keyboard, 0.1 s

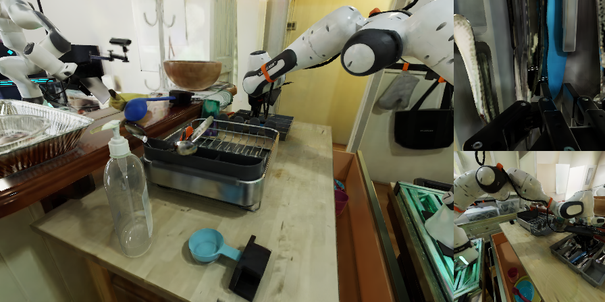R 154 365 1065, 8 96 26, -40 27 -87, 21. Camera 387, 1 45 90, 100 -3 0

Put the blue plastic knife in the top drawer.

> k1
